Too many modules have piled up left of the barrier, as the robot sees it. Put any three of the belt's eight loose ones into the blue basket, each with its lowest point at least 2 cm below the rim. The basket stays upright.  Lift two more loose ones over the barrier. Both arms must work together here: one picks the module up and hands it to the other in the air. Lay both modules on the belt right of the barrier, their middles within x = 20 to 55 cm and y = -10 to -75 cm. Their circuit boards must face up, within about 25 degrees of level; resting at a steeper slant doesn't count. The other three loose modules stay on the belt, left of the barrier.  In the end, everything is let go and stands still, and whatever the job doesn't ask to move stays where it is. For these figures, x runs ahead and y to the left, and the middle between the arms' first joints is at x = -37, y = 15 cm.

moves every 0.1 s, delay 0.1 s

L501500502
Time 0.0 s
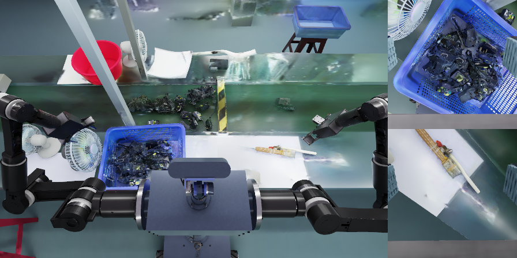C561 R626712360503595532574476563085 L382712360501595531579480558086

L503499505500498500500
L506497511500494500500
L510496517500492501500
L514496523500491501500
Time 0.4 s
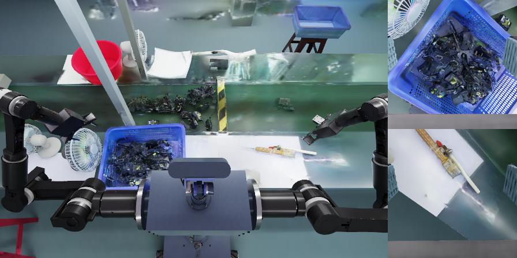C561 R626712360503595532574476563085 L384711364500595531574479564086

L518497528500489500500
L524499532501488499500
L530501535501488499500
L535504536501487499500
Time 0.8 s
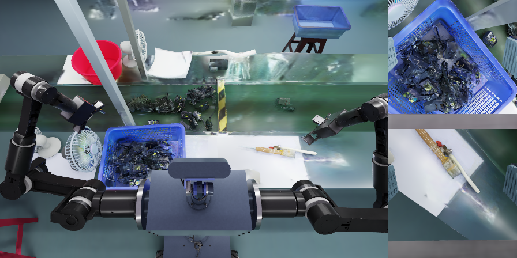C561 R626712360503595532574476563085 L392710378496595532559476577086

L541507536502487498500
L547511535502488497500
L551515533502488497500
L554518529501489496500
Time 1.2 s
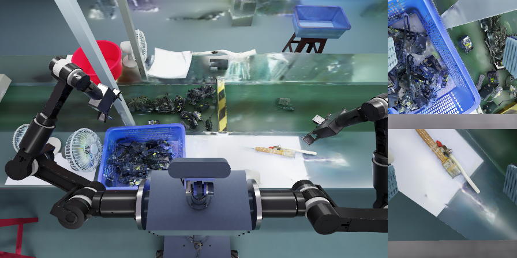C561 R626712360503595532574476563085 L410714395493594534538471588086

L557521524501490496500
L557523519501490496500
L555523515501492495500
L551522510500493495500
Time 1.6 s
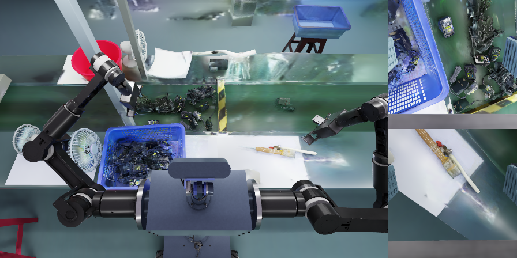C561 R626712360503595532574476563085 L436724407495593536517466592086

L545521505500494496500
L538518502500496497500
L528513500499497498500
L516507499
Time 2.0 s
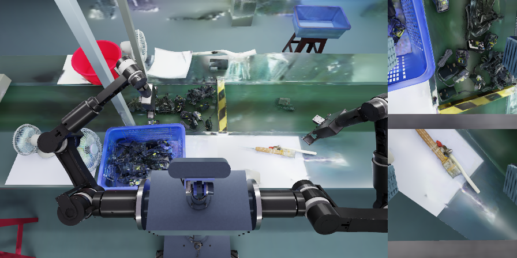C561 R626712360503595532574476563085 L451730409498593535507465593086

L507503498
L502501497
L501500497
L501500497
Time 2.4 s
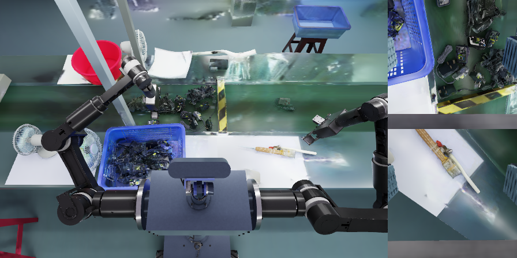C561 R626712360503595532574476563085 L454732409498594535507465593086

L500500498
L500500498
hold
L506507504500498498500
L519525517500493494500
L534549529500489490500
L546570534499486487500
L553583531498483485500
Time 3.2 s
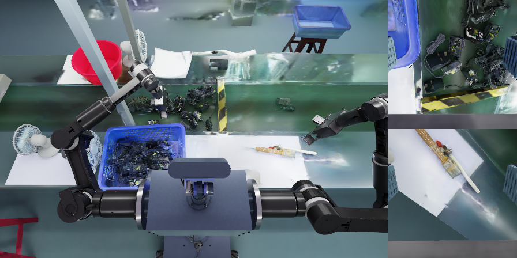C561 R626712360503595532574476563085 L465747419504593535489465593086

L554587522497483485500
L550583512497486486500
L540568504497489489500
L525541499498493494500
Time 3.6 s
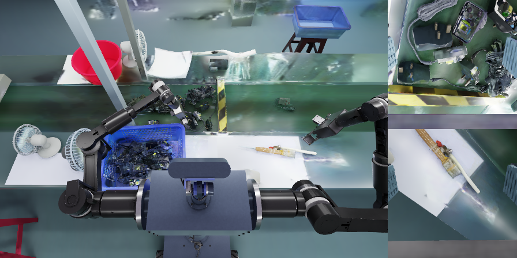C561 R626712360503595532574476563085 L486782427516593534460475588086

L510515498
L502503499
hold
hold
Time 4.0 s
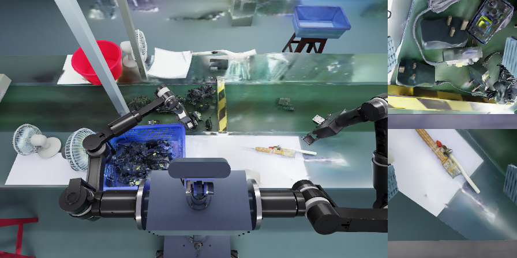C561 R626712360503595532574476563085 L491789427518592534456477587086

hold
L504503502
L509507504
L507505502
L507505502499501500500
L508507504
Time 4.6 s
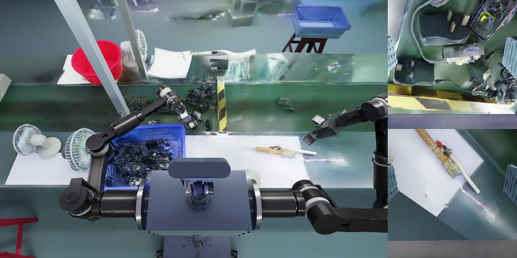C561 R626712360503595532574476563085 L493791429518592534455477586086

L510508503
L510508503
L508509503
L505510503
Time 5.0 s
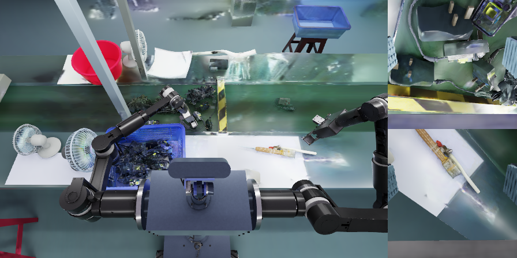C561 R626712360503595532574476563085 L496794430518593533455478587086

L504509503500501500500
L504508503
L503508502
L502506501
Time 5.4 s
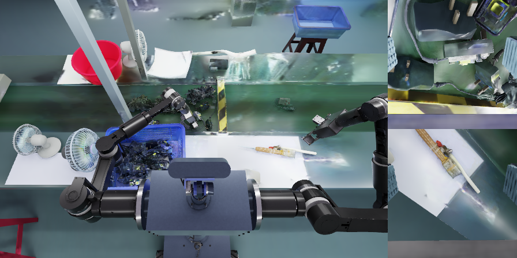C561 R626712360503595532574476563085 L498798432518593533456478587086

L502505501
L502505502
L501506502
L501505501
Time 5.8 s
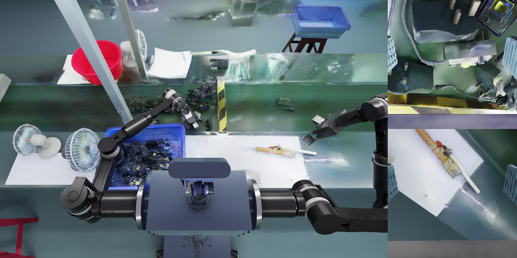C561 R626712360503595532574476563085 L499800433518593533456478587086

L501504501
L501504501
L501504501
L501504501
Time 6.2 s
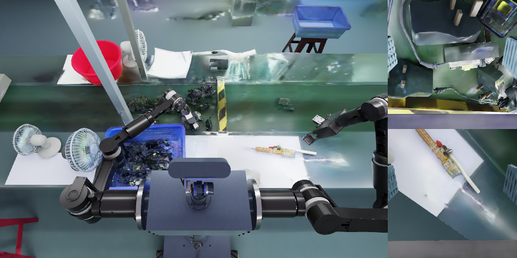C561 R626712360503595532574476563085 L499802433518593533456478587086

L500503501
L500503501
L501503501
hold
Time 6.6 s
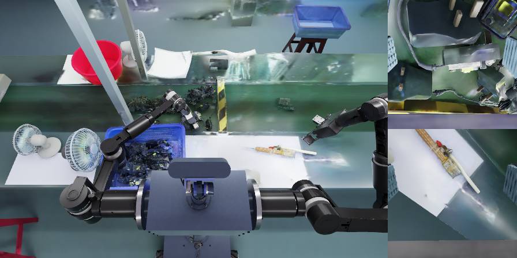C561 R626712360503595532574476563085 L499803434518593533456478587086

hold
L500502500
L500502501
L501502501
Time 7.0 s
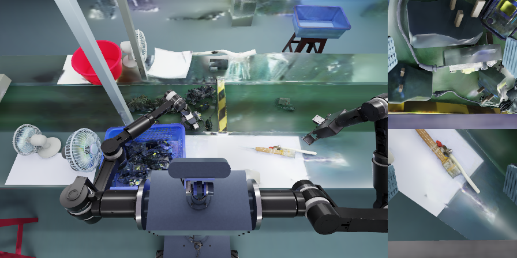C561 R626712360503595532574476563085 L499804434518593533456478587086

L501503500
L501503500
L500502501
L500502501
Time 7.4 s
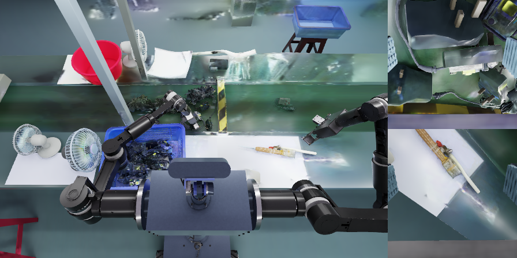C561 R626712360503595532574476563085 L500805434518593533456478587086

L501502500
L501502500
hold
hold
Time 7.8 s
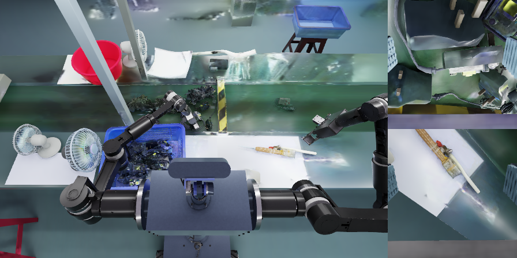C561 R626712360503595532574476563085 L500806434518593533456478587086

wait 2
L500502499
L500505499
L500506500500501500500
L500506499
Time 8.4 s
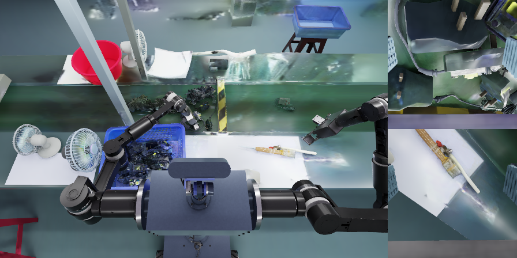C561 R626712360503595532574476563085 L500807434518593533457477587086

L499506499
L500504500
L500504501501501500500
L499504501
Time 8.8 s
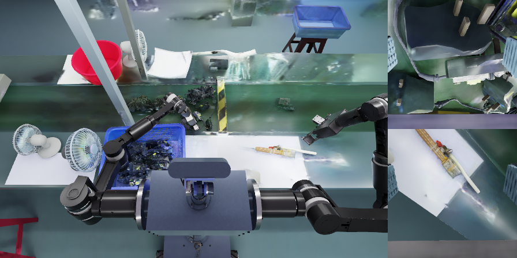C561 R626712360503595532574476563085 L500809434519592533457477587086

L498504500
L499504500
L499503500
L500503501
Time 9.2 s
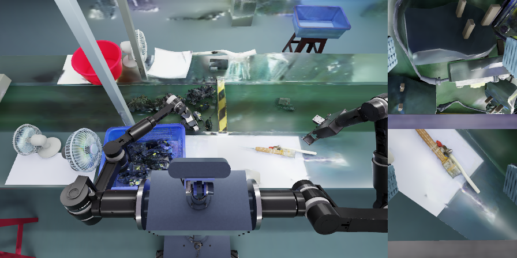C561 R626712360503595532574476563085 L500811434519592534458477588086

L500503501
L500503500
L500502501
L500502501
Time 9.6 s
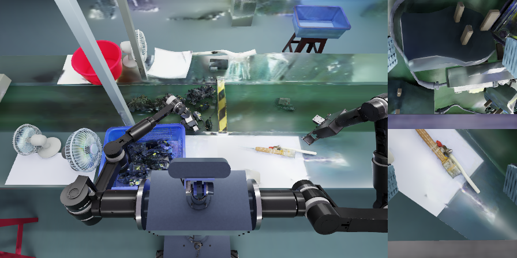C561 R626712360503595532574476563085 L499812435519592534458477588086

L501502500
L500502501
L500502501
L501503500
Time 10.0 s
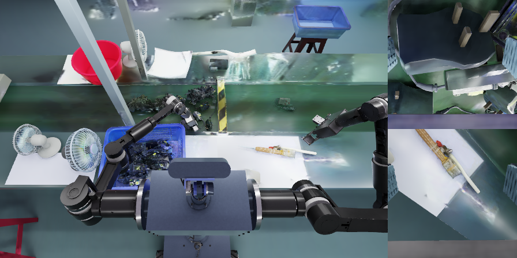C561 R626712360503595532574476563085 L499813435519592534458477588086

L501503500
L500502501
L500502501
L501502501
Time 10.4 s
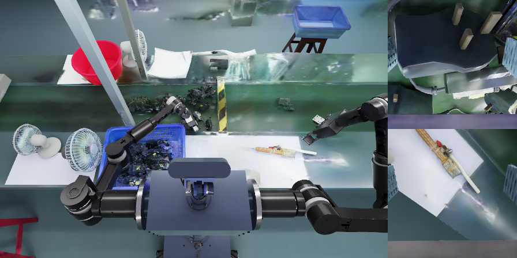C561 R626712360503595532574476563085 L499814435519592534458476588086

hold
hold
hold
hold
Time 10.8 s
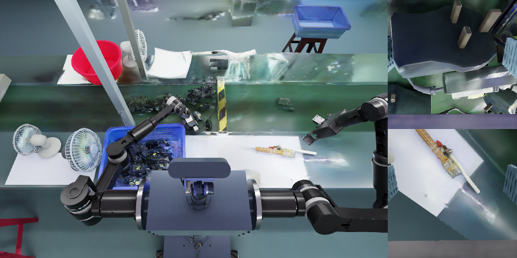C561 R626712360503595532574476563085 L500814436519592534458476588086

L500500500500500500494
L500500500500500500494
L500500500500500500489
L500500499499500500489
L500500499499500500489
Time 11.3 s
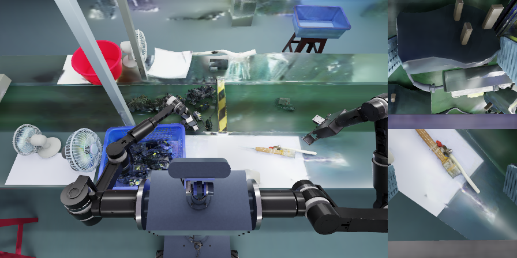C561 R626712360503595532574476563085 L500814436519592534459476588078

L500500500500499500489
L500501500500499500494
L500501500500500500494
L499496499500500500494
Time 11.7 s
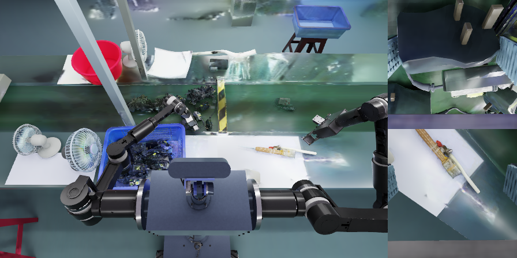C561 R626712360503595532574476563085 L500814436519592534458476588078

L499492498499499500504
L499486498
L499480499
L497474500
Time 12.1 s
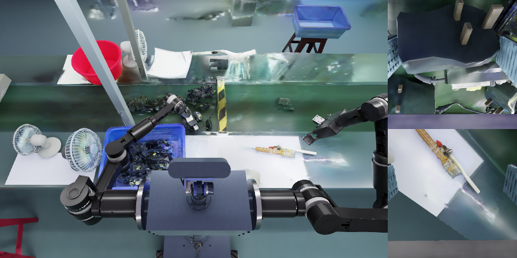C561 R626712360503595532574476563085 L500810434519593533457478588078

L496470501
L495464505504505499500
L494459507508509498500
L491456510509509498500
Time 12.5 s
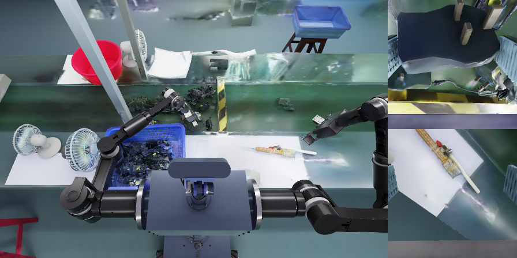C561 R626712360503595532574476563085 L499796435521591535462475589078

L491454511510510499500
L493463509508508499500
L495474506505506499500
L497487503502503499500
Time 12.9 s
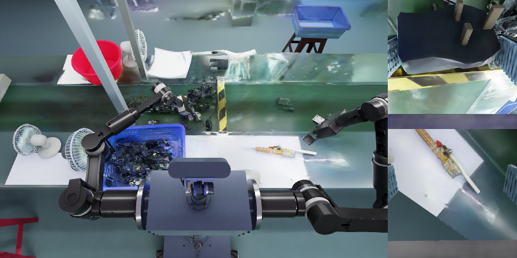C561 R626712360503595532574476563085 L496779439528586543473464589078

L499497502
hold
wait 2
L504499499502502500500
L517497497506509499500
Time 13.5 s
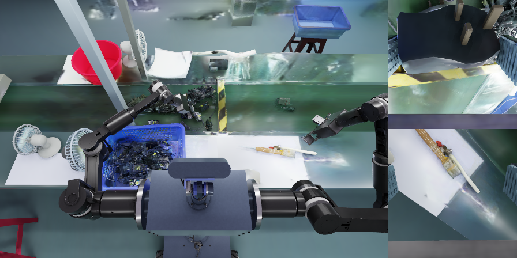C561 R626712360503595532574476563085 L496777439530585544475463589078

L533494492511518499500
L547490485516524498500
L557484475520528496500
L562476464523531495500
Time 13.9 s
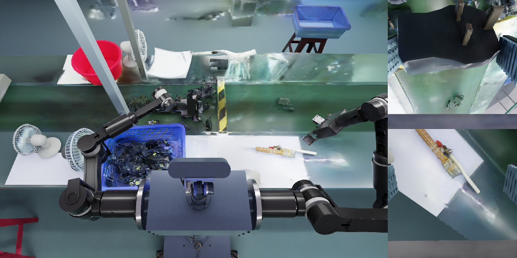C561 R626712360503595532574476563085 L513773434546574548501445584078

L562469454525531494500
L558464446525528492500
L550462442524525492500
L539463446521521492500
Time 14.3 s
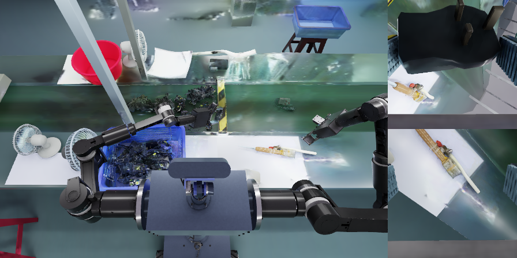C561 R626712360503595532574476563085 L539758413574550545526417550078

L527470456515515493500
L514482474508508496500
L504493491503503499500
hold
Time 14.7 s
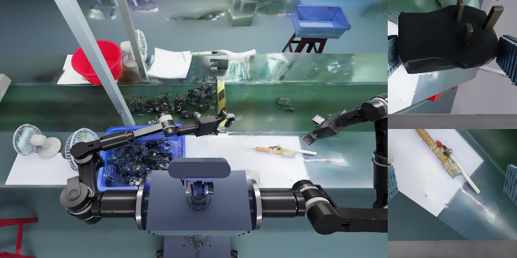C561 R626712360503595532574476563085 L549748397586535538527407527078

hold
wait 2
R495502504499498501500
R481506513497493504500
R462513524495487508500
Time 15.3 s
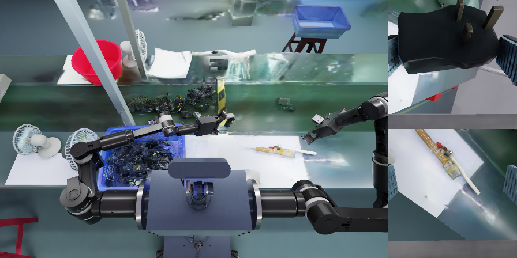C561 R624712362501595532573478565085 L549748397586535538527407527078

R444520533493483512500
R429527538492482517500
R419532538491483521500
R414534537490486523500
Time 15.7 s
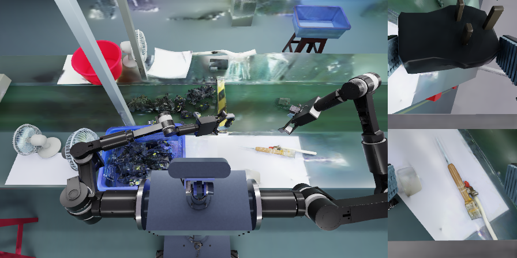C561 R598721377473594519556499583085 L549748397586535538527407527078

R415535535490490523500
R422535531491494522500
R435532526492498520500
R452526520494500515500
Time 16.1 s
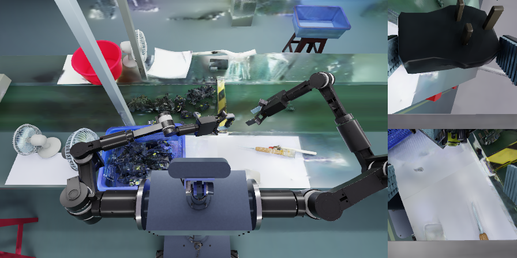C561 R563735392441581503541526588085 L549748397586535538527407527078

R472517511496500508500
R490507503498500503500
R498501500
hold
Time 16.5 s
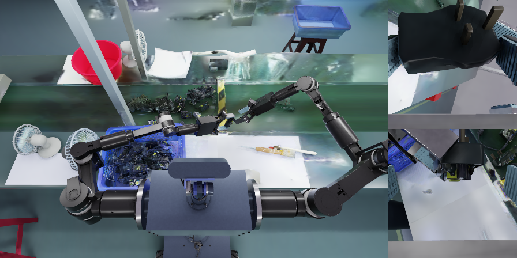C561 R553740397433574499537535586085 L549748397586535538527407527078

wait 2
L501499501501500499500
L503495503502499498500
L505490505503498496500
L507486505504499494500
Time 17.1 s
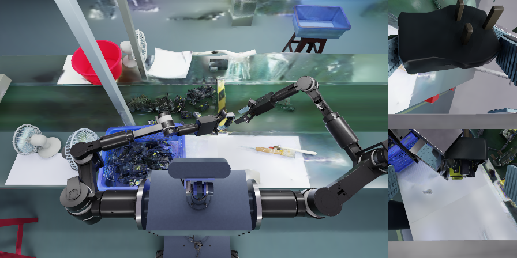C561 R553740397433574499537535586085 L549746400586532541522406526078

L509483503505500494500
L510482501505501494500
L510482498505502494500
L509484496504502494500
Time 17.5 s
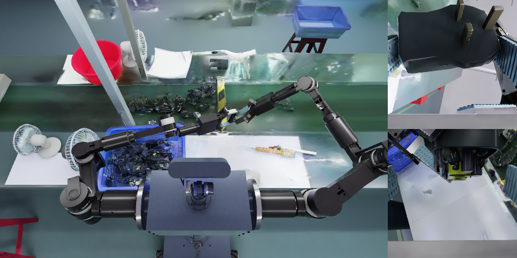C561 R553740397433574499537535586085 L553739399589522541514403520078

L508488496504502496500
L505493496502502498500
L502498498
hold
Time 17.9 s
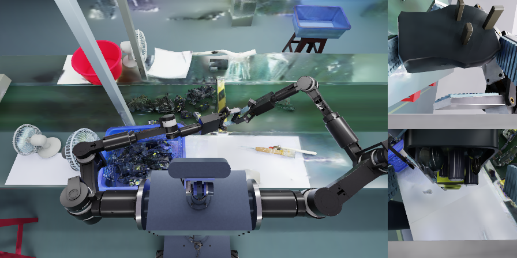C561 R553740397433574499537535586085 L556735398591515539510402516078

hold
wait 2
R500500500500500500494
R500500500500500500494
R500500500500500500489
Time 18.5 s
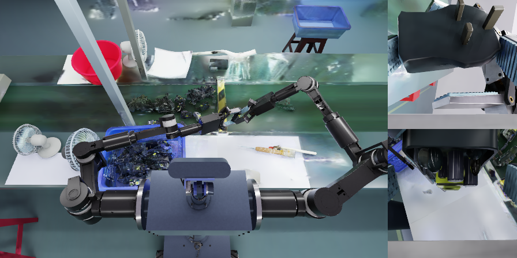C561 R553740397433574499537535586083 L556734398591515539509402516078

R500500500500500500489
R500500500500500500489
R500500500500500500489
R500500500500500500489
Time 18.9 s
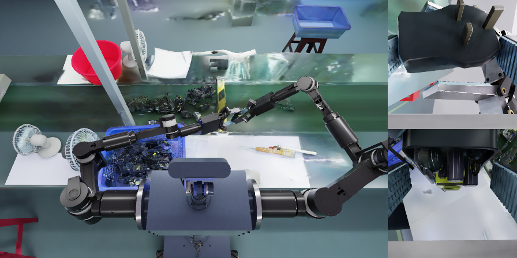C561 R553740397433574499537535586066 L556734398591515539509402516078

R500500500500500500489
R500500500500500500489
R500500500500500500489
R500500500500500500489
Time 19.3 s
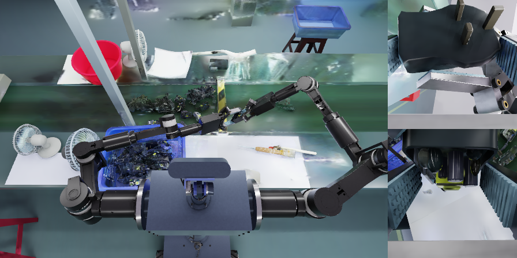C561 R553740397433574499537535586049 L556734398591515539509402516078

R500500500500500500489
R500500500500500500489
R500500500500500500494
R500500500500500500494
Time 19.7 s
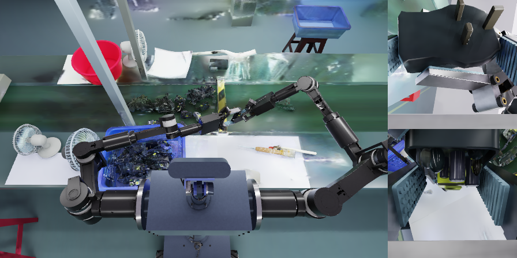C561 R553740397433574499537535586044 L556735398591515539509402516078

R500500500500500500494
R500500500500500500504
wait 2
L500500500500500500514
L500500500500500500507
L500500500500500500506
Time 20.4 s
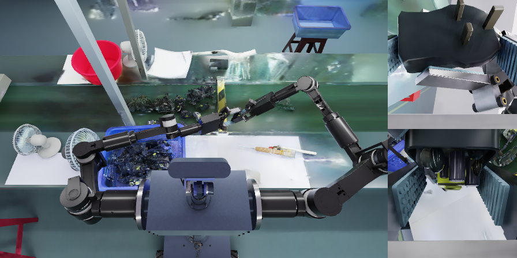C561 R553740397433574499537535586044 L556734398591515539509402516079

hold
hold
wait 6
L489498497
L467495488
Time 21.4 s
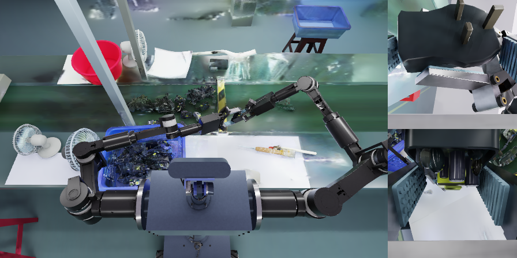C561 R553740397433574499537535586044 L555734397591515539509402516082

L452493482
L461494485
L483498495
L496500500
